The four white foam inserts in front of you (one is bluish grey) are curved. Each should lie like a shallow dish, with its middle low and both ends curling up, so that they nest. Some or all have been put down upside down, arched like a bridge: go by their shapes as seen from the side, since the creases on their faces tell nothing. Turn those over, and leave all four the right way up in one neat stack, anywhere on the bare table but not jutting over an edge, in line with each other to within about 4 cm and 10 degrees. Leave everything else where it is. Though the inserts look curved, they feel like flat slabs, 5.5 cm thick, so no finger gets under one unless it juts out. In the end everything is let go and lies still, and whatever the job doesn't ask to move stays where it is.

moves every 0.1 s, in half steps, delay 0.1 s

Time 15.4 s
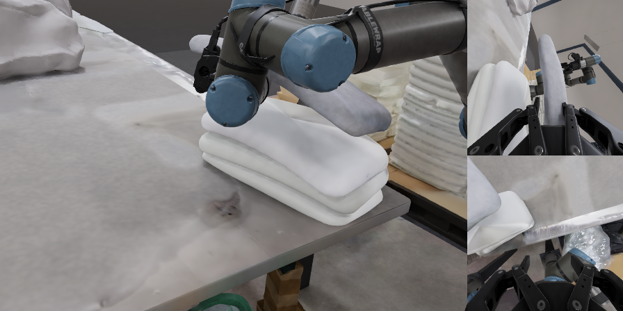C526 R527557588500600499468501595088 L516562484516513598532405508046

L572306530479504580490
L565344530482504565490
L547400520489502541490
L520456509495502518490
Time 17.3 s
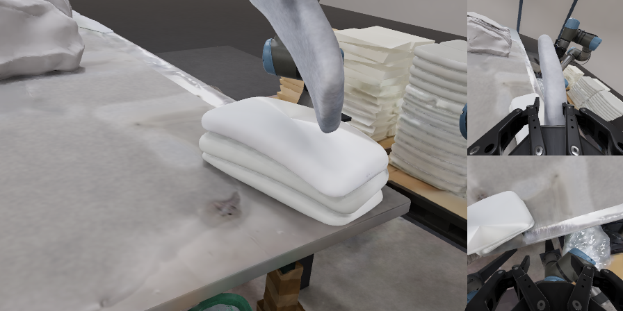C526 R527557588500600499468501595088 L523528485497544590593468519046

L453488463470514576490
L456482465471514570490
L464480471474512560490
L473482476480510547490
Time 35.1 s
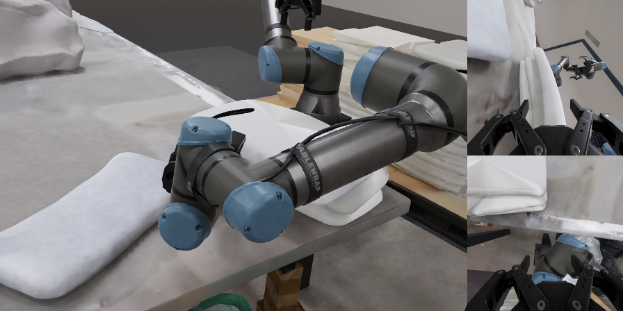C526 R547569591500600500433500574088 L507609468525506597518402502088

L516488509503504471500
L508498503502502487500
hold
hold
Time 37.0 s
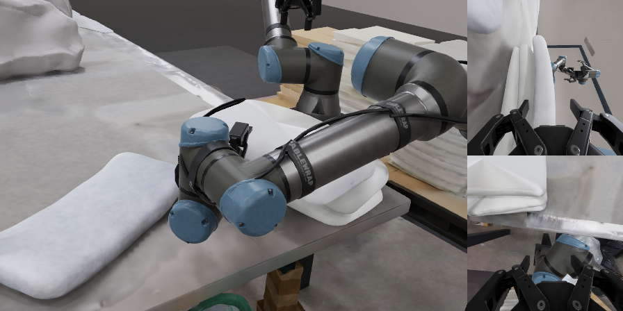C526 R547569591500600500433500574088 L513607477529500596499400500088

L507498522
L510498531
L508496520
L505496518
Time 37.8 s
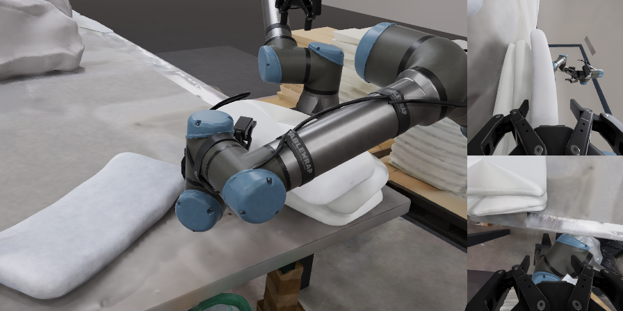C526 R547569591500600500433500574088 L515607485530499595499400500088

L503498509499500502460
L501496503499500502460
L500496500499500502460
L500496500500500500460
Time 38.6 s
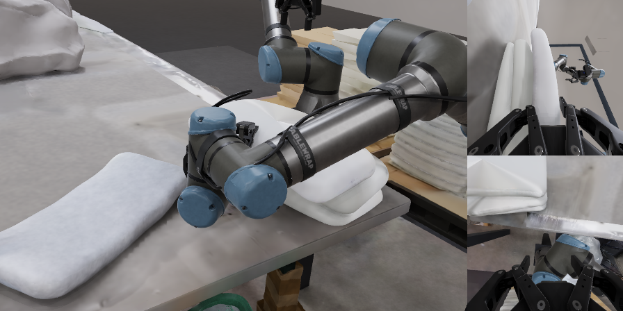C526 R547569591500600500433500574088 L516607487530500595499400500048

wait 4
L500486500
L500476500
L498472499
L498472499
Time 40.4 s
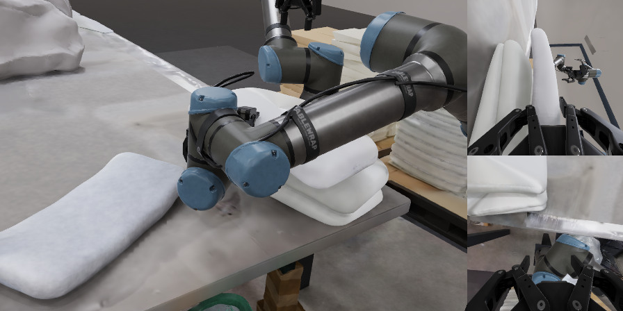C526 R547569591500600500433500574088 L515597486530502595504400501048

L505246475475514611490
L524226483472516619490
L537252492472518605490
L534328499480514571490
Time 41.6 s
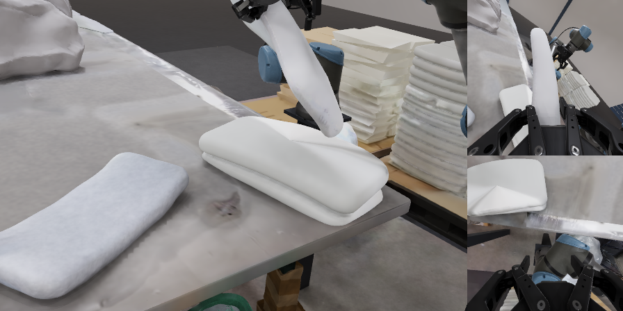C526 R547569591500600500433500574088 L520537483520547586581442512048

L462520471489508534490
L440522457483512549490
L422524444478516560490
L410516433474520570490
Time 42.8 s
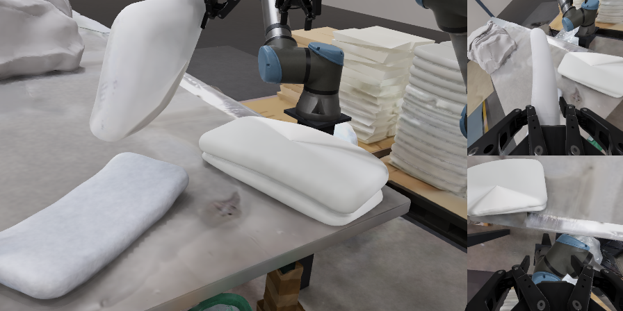C526 R547569591500600500433500574088 L481538455476578557591538486048

L496500495
hold
hold
hold
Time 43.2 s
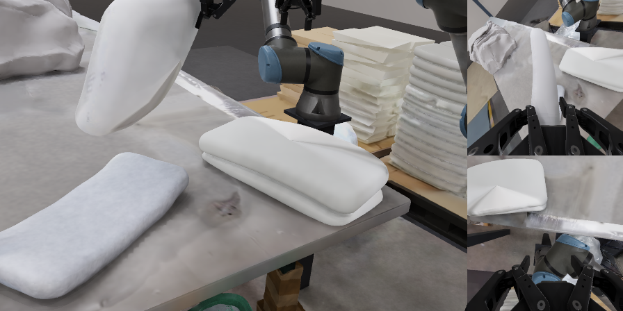C526 R547569591500600500433500574088 L480538453474579556590541484048

hold
L488512497502502504490
L456548487509510516490
L415598476517518531490
L388648462526526547490
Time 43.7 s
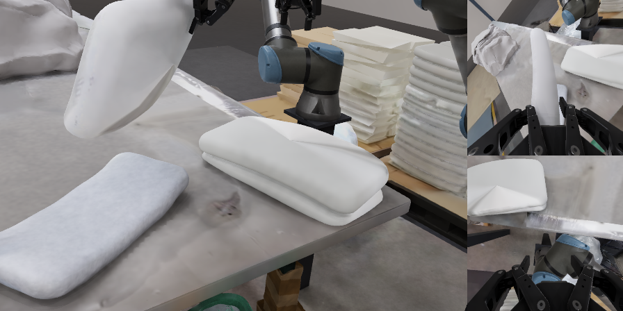C526 R547569591500600500433500574088 L475543452471576559587547482048

L383676454528528558490
L397688449527526567490
L421682449525520570490
L450664453521514565490
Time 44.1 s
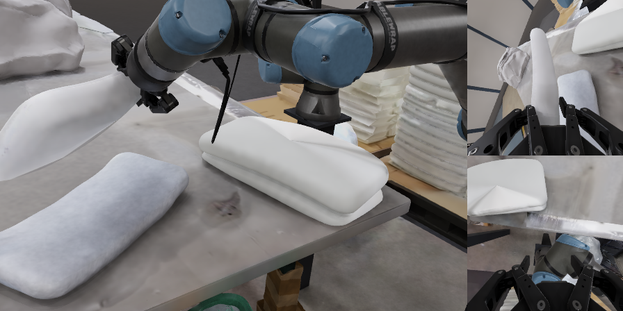C526 R547569591500600500433500574088 L457569445461555574564574479048

L473630462516508555490
L490584476510502536490
L498540489503500517490
L499512497
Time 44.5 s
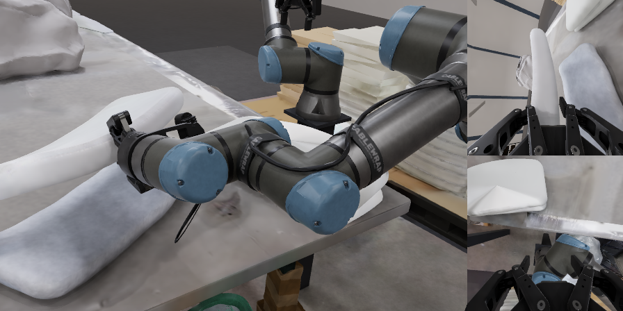C526 R547569591500600500433500574088 L451594438450530581532594485048

hold
hold
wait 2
L498514499
L497524498
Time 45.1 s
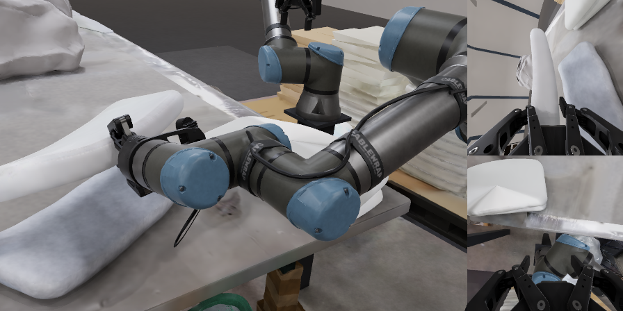C526 R547569591500600500433500574088 L451595438449530581531594485048

L494530498
L494530498
L494532498
L497532498
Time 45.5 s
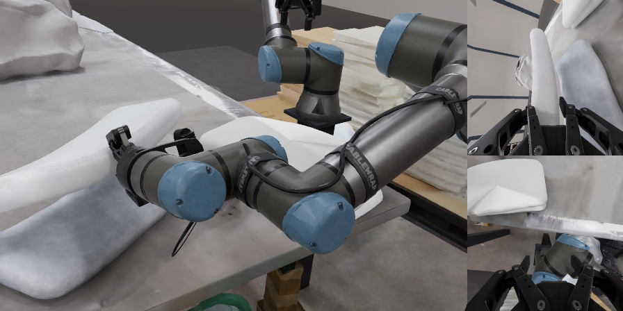C526 R547569591500600500433500574088 L450600438449530581531594485048

L497530498499500497540
L498532499497500493540
L497534501497500491540
L499524502497500493531
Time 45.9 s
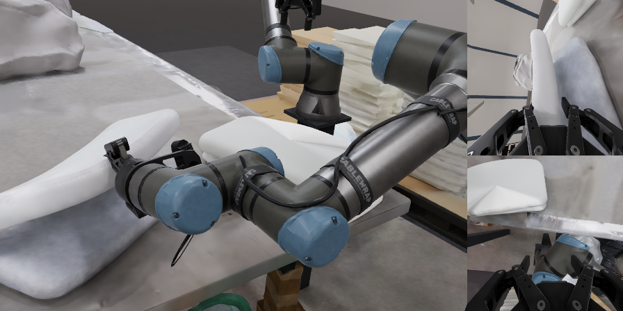C526 R547569591500600500433500574088 L449606437450532581533593484063

L499524502497500493518
L500528500496500492505
L499536502495500489500
L500524500497500493500
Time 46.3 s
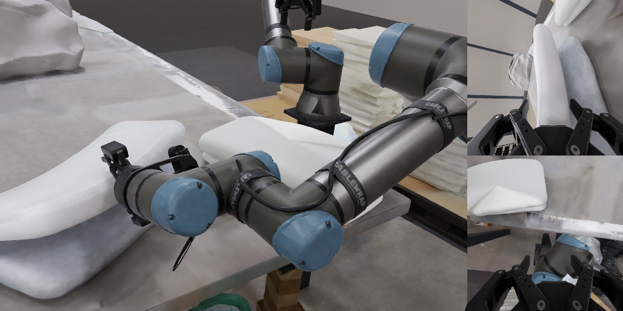C526 R547569591500600500433500574088 L449611437452536580538591482088

L511512495
L522502489
L530500484
L529496486
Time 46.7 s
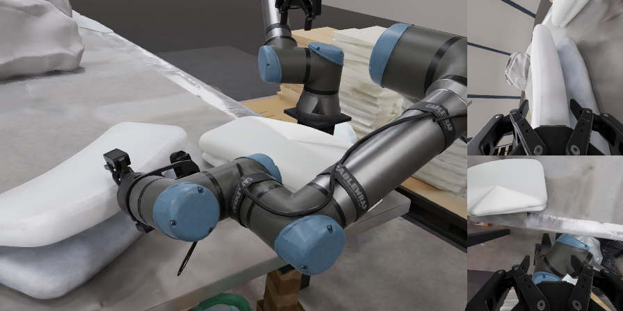C526 R547569591500600500433500574088 L451614437453537580540590482088

L529496486
L530496484
L530496484
L529498486
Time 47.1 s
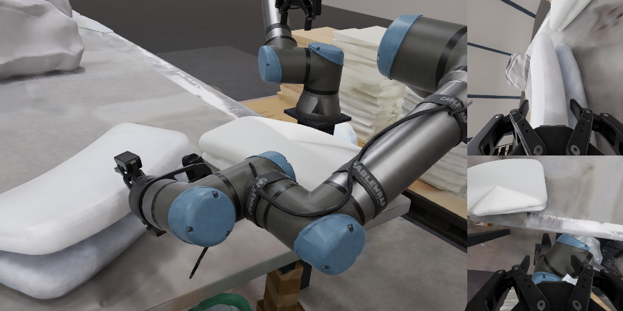C526 R547569591500600500433500574088 L457613434453537580540590482088

L518498491
L518490491
L520482489
L525476488
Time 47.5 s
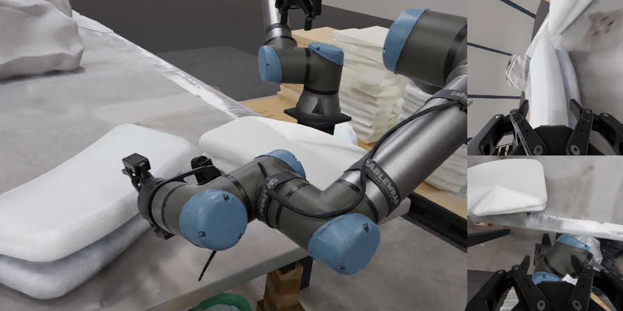C526 R547569591500600500433500574088 L460613432453537580540590482088

L521480487
L516476491
L512470493
L511466495
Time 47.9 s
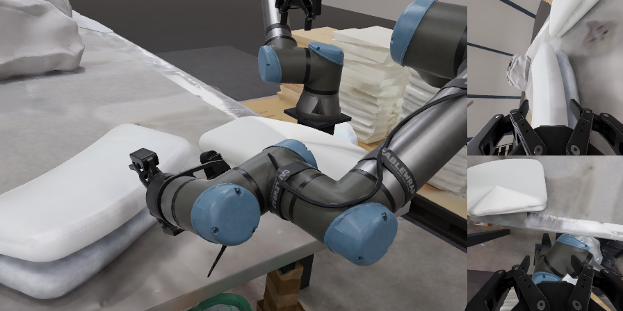C526 R547569591500600500433500574088 L464609431453537580540590482088

L511468495
L508480496
L504490498
hold
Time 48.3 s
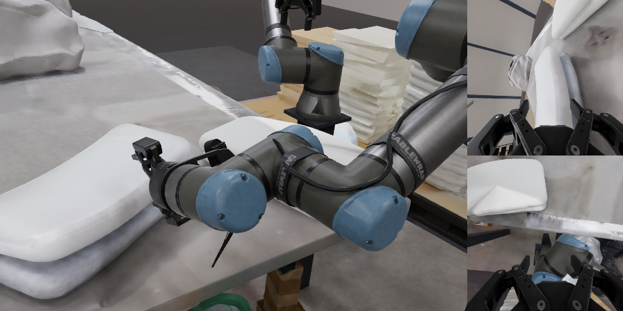C526 R547569591500600500433500574088 L465604430453537580540590482088

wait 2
R502502489
R507510461500498500500
R514526423500496500500
R522546387500494500500
R530564363500492500500
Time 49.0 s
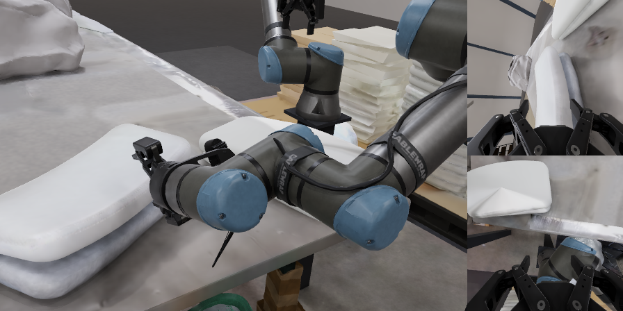C526 R549572582500600499432500573088 L465604430453537580540590481088

R540582353500490500500
R548596356502490501500
R553608366503490499500
R554612386503492499500
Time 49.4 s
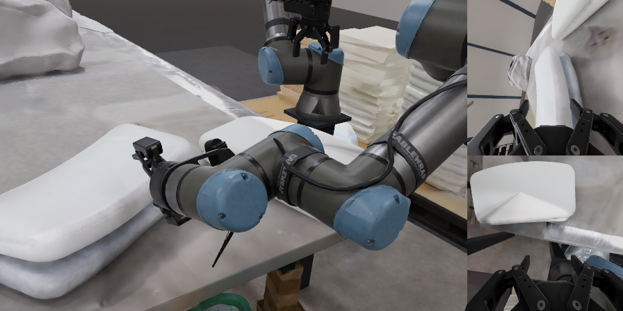C526 R556587556500600499428500569088 L465604430453537580540590481088

R550610409500492500500
R545598431500494500500
R533578452500494500500
R521548473
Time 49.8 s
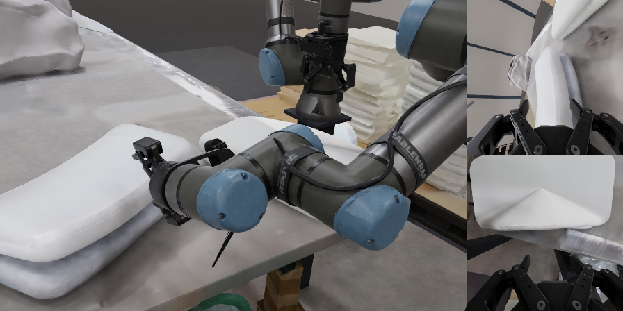C526 R565606540500600500424500565088 L465604430453537580540590481088

R510522490
R502506497
hold
hold
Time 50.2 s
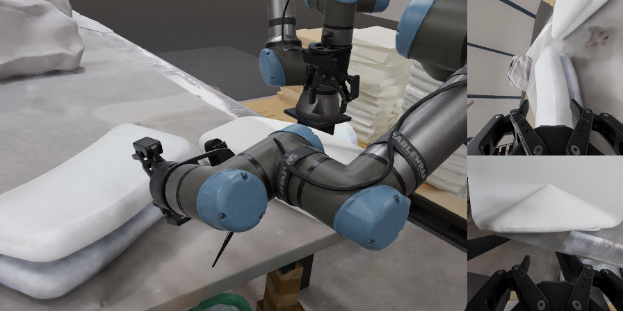C526 R567610537500600500424500565088 L465604430453537580540590481088

hold
R498512499
R498522496
R495532494
R495528494
R495530494
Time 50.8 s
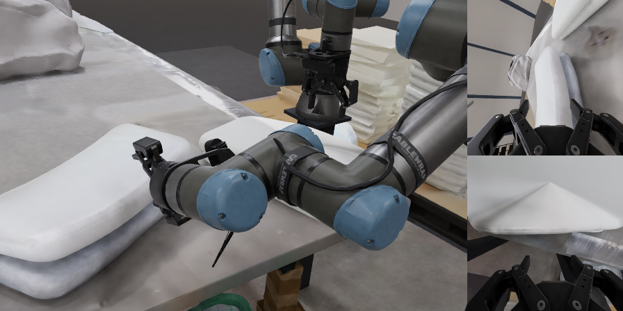C526 R566614536500600500424500565088 L465604430453537580540590481088

R496530495
R496532495
R496528495
R492524490
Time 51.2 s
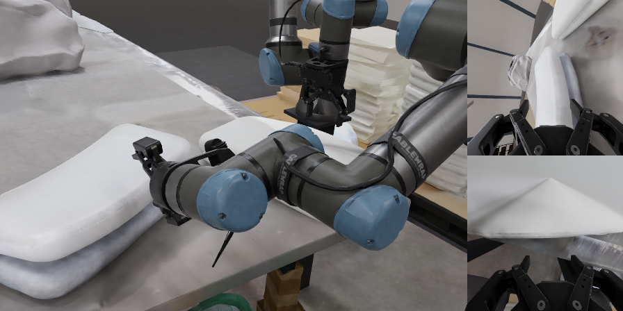C526 R565619535500600500424500565088 L465604430453537580540590481088

R487524487
R485524483500502500500
R487520487
R487510484
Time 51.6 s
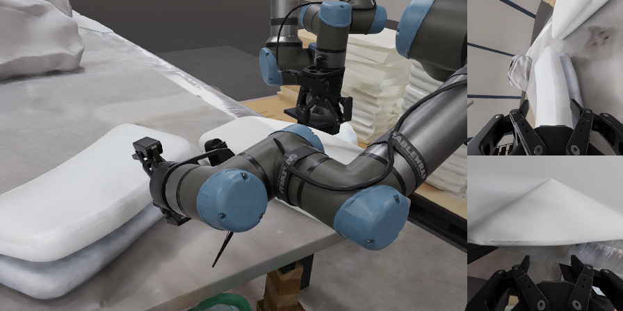C526 R563624533500600500424500565088 L465604430453537580540590481088

R482504480
R479500474
R481500478
R483498476
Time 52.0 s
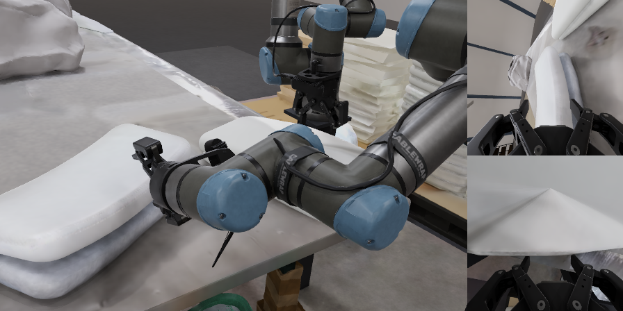C526 R560625530500600500424500565088 L465604430453537580540590481088

R481498475
R478498473
R480500476
R480500476
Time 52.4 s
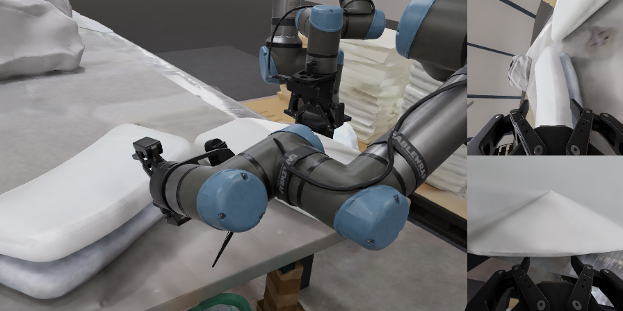C526 R557625525500600500424500565088 L465604430453537580540590481088

R481500475
R479498474
R481498478
R480498476
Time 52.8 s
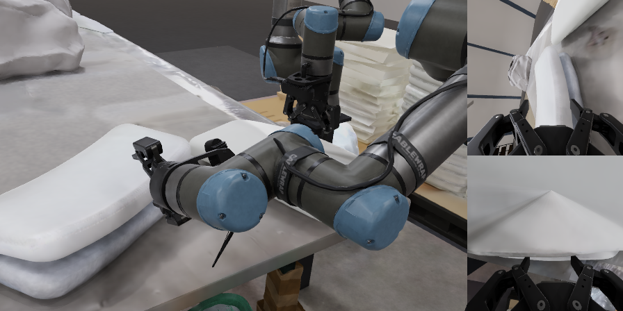C526 R553625521500600500424500565088 L465604430453537580540590481088

R480500476
R478500473
R480500476
R492488490
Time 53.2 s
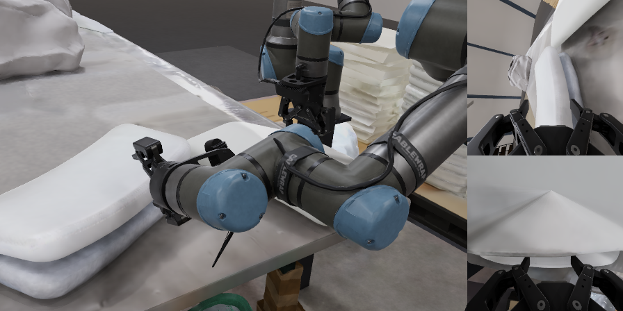C526 R549625517500600500424500565088 L465604430453537580540590481088

R505478503
R511470512
R510474510
R505472506
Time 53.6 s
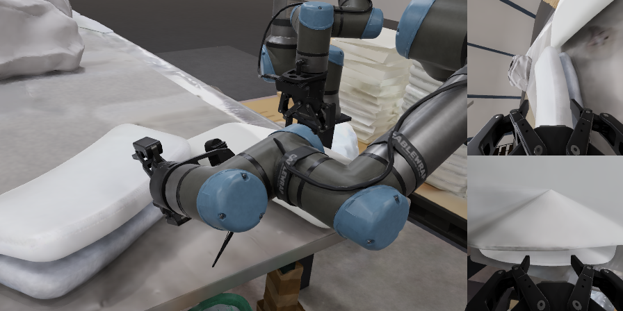C526 R550621518500600500424500565088 L465604430453537580540590481088

R503470502
R500464500
R501470498
R501468498
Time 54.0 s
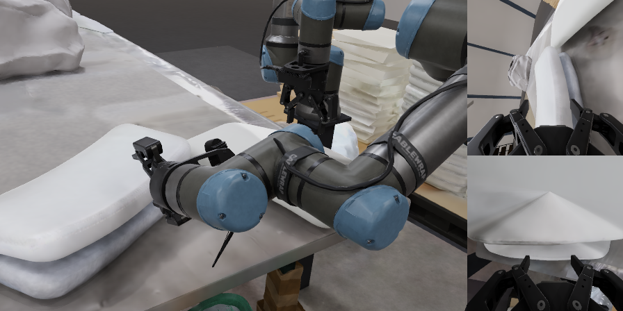C526 R550616518500600500424500565088 L465604430453537580540590481088

R501470498
R501464498
R501470498
R500480500
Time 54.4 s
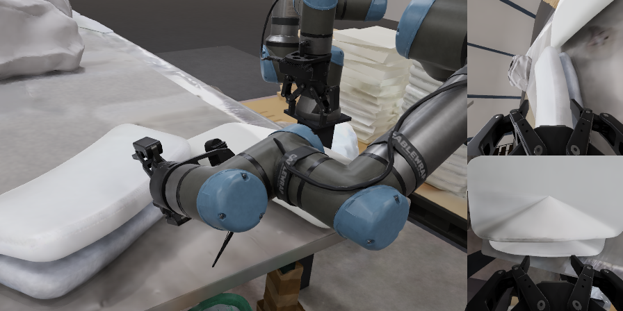C526 R551611518500600500424500565088 L465604430453537580540590481088

R500492500
hold
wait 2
R468476529500510500500
R404430601500530500500
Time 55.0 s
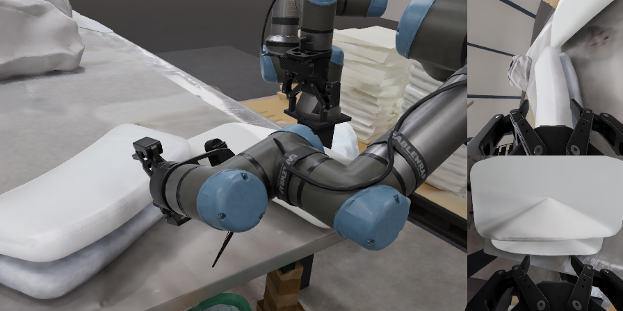C526 R550609519500600500425500566088 L465604430453537580540590481088

R360394676500548500500
R383404674500546500500
R445452598500524500500
R486488527500506500500
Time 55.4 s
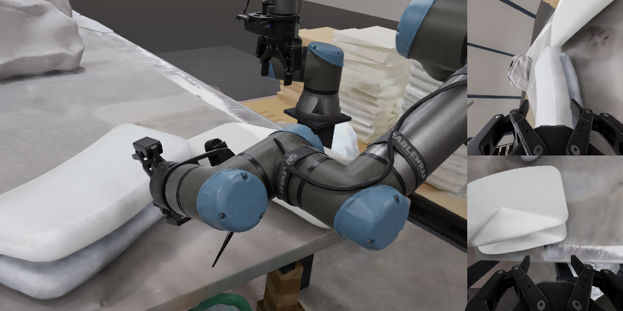C526 R531594545500600500443500582088 L465604430453537580540590481088

hold
hold
hold
L503502502502500494500
L508506506508496481500
